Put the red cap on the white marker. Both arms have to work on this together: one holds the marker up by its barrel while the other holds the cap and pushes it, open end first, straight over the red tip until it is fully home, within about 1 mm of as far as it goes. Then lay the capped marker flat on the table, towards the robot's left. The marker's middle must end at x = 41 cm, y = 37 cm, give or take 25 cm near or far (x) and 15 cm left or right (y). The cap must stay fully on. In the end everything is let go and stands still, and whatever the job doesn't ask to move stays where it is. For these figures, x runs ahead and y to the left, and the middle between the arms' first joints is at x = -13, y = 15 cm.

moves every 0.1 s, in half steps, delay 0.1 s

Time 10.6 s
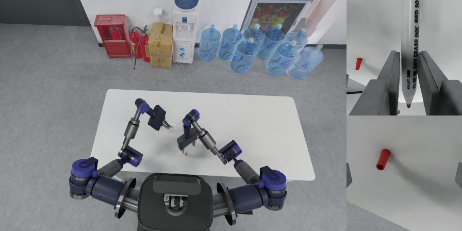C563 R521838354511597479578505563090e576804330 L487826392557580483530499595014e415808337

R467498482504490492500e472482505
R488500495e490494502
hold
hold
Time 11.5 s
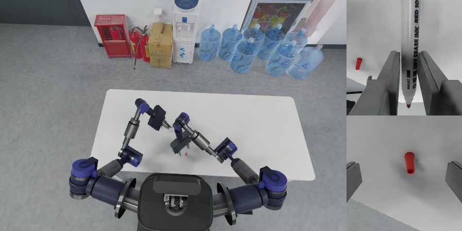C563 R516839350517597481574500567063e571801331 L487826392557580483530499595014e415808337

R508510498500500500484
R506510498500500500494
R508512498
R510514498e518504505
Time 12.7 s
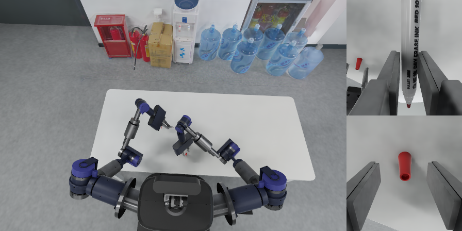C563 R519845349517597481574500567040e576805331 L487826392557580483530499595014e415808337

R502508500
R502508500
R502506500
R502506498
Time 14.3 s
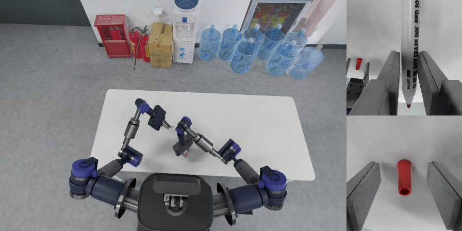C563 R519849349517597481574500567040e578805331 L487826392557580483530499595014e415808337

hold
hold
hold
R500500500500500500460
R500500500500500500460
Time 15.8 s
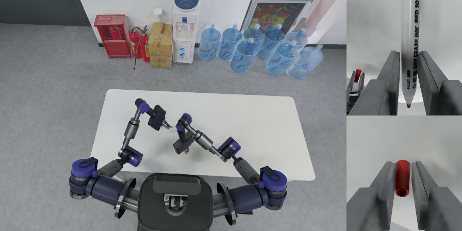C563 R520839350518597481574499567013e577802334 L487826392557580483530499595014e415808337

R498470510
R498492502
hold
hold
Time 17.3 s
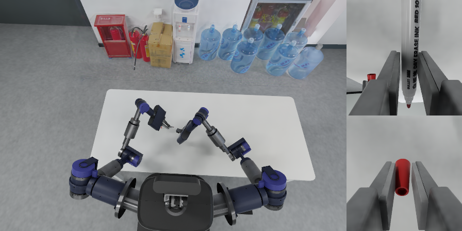C563 R505828374464593503543514589013e593805335 L487826392557580483530499595014e415808337

R491436564536484534490e556512491
R498446548529488527490e544510492
R501466528517494515490e526506495
R500488510506498504490e510502500
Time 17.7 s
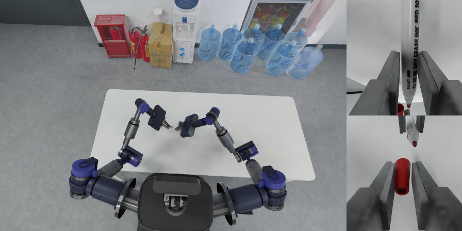C563 R502816386442580518531501595013e603808334 L487826392557580483530499595014e415808337

hold
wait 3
R496500506
R491500512498498500490
R492500510
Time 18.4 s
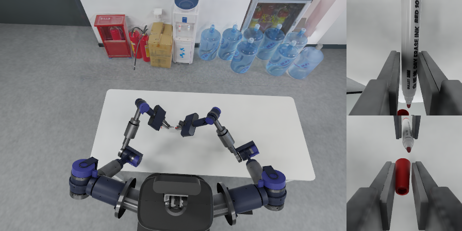C563 R502815387441579518530500595013e604807334 L487826392557580483530499595014e415808337

R490500508
R488504509498498500490
R486506507
R486508505
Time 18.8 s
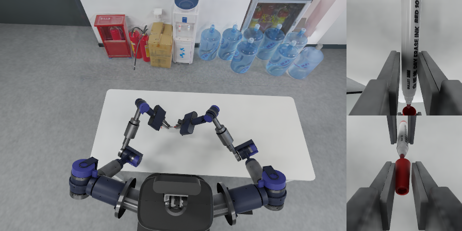C563 R500816389441579517529501596013e602806335 L487826392557580483530499595014e415808337

R486510505
R488510505
R488508503
R490508502
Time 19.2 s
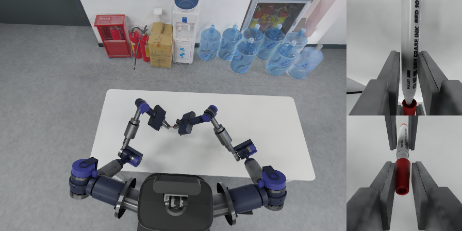C563 R497818390441579516529502596013e601806336 L487826392557580483530499595014e415808337

R490506502
R492506502
R492506502
R492504502
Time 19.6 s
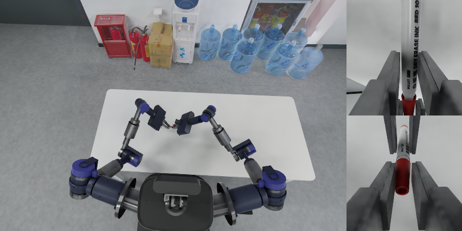C563 R496819390441579516529502596013e599806335 L486826392557580483530499595014e415808337

R496504502
R496504500
R494504500
R494504502
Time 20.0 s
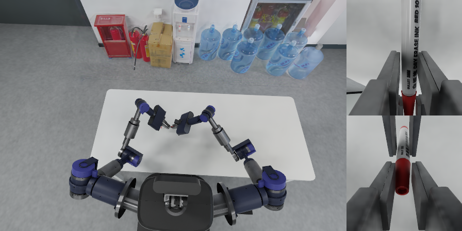C563 R494820391441579516529502596013e599806335 L486826392557580483530499595014e415808337

R496502502
R496502500
R496504500
R496504502
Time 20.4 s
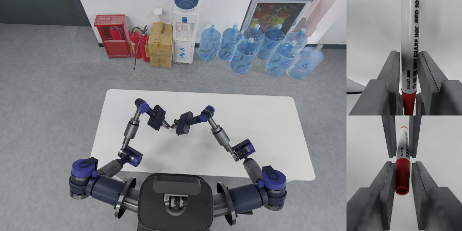C563 R494820391441579516529502596013e598806335 L486826392557581483530500596014e415808337

R496504502
R496502500
R496502502
R496504502
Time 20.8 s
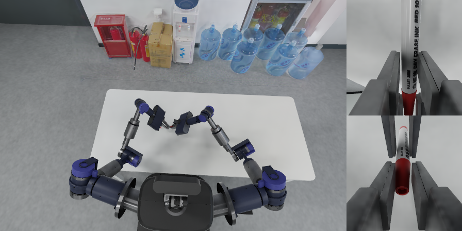C563 R493821391441579516529502596013e598806335 L485827392557581483529500596014e415809337

R494502500
R494502502
R500500500 L504498498
R500500500 L504498498
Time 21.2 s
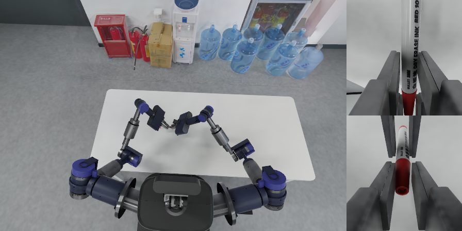C563 R493822391441579516529502596013e597806335 L485827392556581483529500596014e415809337

L504498498
hold
L502498498
R498500500500500500526 L502498498
R498500502500500500526 L504498498
R498500500500500500515 L504498498
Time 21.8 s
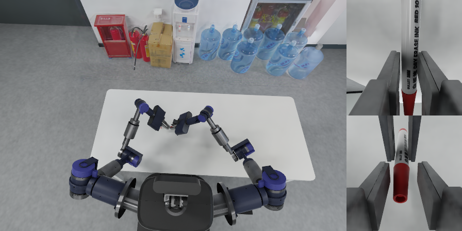C563 R492822391441579516529502596031e597806335 L486827392557580482529500596014e415809337

hold
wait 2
R510488498
R522478495
R534462490
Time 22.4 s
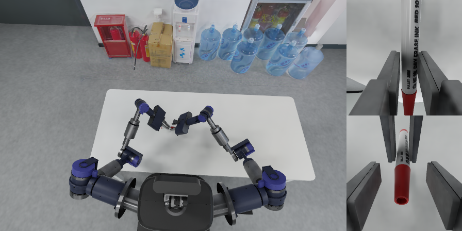C563 R493821391441579516528502596039e598806335 L486827391557580482530500595014e415809337

R543450488
R544450490
R540458490
R522476495
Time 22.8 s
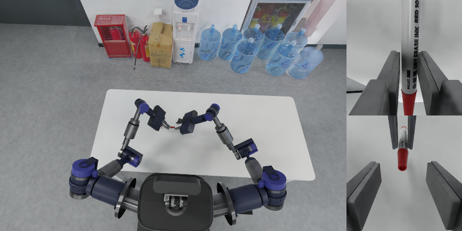C563 R501811388441579516528502596039e602805337 L486827391557580482530500596014e415809337

R506494500
hold
hold
L484518509502500510490e494496508
L441560533510500536490e477490523
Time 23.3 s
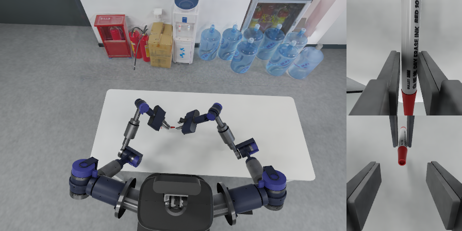C563 R503809388441579516528501596039e603804338 L486827392556581483530500595014e414808337

L387592563519500563490e462482538
L346594581524500577490e452476542
L344570578523500573490e456478538
L388538553516500549490e469486523
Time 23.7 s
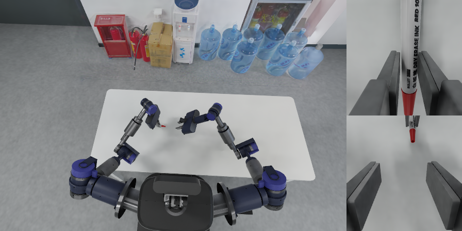C563 R503809388441579516528501596039e603804338 L458845407509600498530499595014e408805344

L453512522507500520490e488494509
L490500504
hold
hold
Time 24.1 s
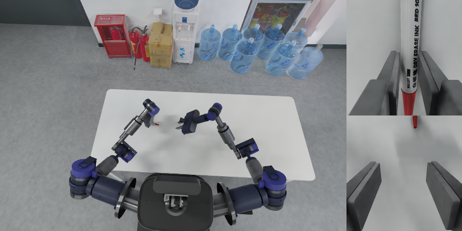C563 R503809388441579516528501596039e603804338 L452847410500600501530499595014e405804346

hold
L500504500
L500506500
L498506500
L500506500
L500506500
L500506500
L500504500
L500504500
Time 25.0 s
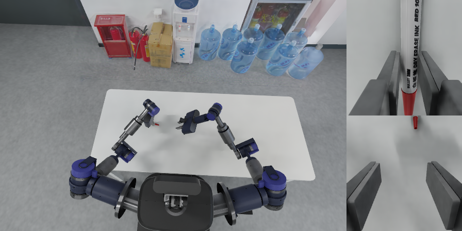C563 R503809388441579516528501596039e603804338 L452848410500600501530499595014e405804346

L500504500
L500506500
L500506498
L500504498
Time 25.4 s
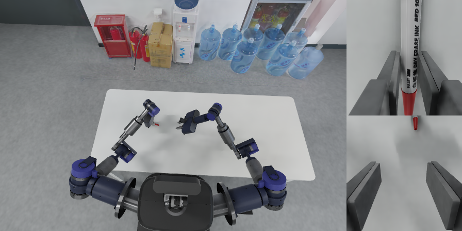C563 R503809388441579516528501596039e603804338 L452849410500600501530499595014e405804345

L500504500
L500506500
L500506500
hold
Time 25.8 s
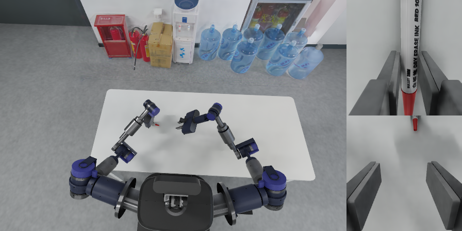C563 R503809388441579516528501596039e603804338 L452850410500600501530499595014e405804345

hold
hold
hold
L500500500500500500526
L500500500500500500526
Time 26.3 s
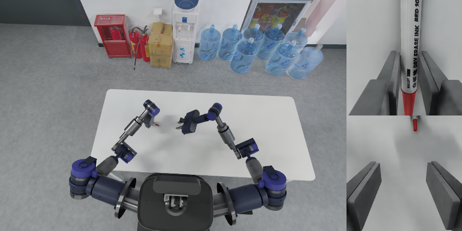C563 R503809388441579516528501596039e603804338 L452850410500600501530499595019e405804345

L500500500500500500515
hold
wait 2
L498480500
L496462500
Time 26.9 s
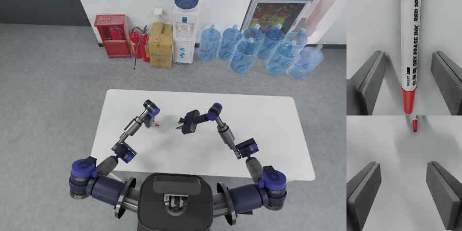C563 R503809388441579516528501596039e603804338 L452850410500600501530499595039e405804346

L482438505
L471418511
L459418516
L453426518
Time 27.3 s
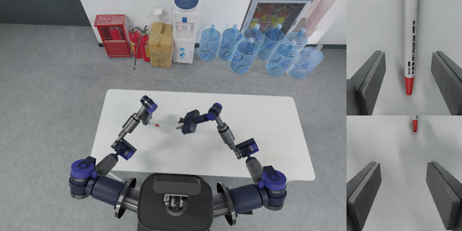C563 R503809388441579516528501596039e603804338 L447837411499600501530500595039e404801349

L471460511
L492488504
hold
hold
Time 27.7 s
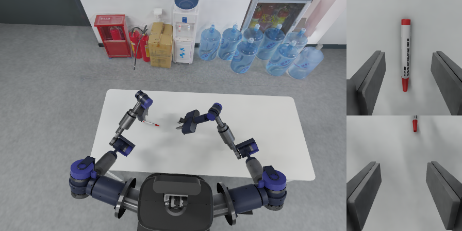C563 R503809388441579516528501596039e603804338 L442829413500600501530499596039e401797353

hold
hold
hold
hold
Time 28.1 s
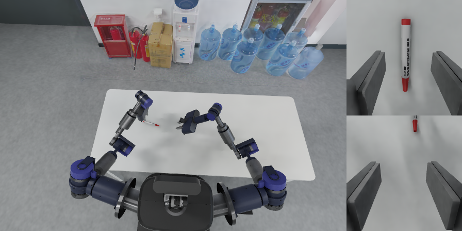C563 R503809388441579516528501596039e603804338 L442829413500600501530499596039e401797353

hold
hold
hold
hold
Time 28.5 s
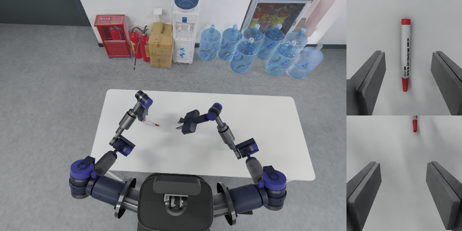C563 R503809388441579516528501596039e603804338 L442829413500600501530499596039e401797353

hold
hold
hold
hold
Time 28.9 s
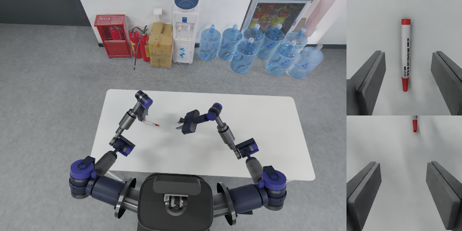C563 R503809388441579516528501596039e603804338 L442829413500600501530499596039e401797353

done
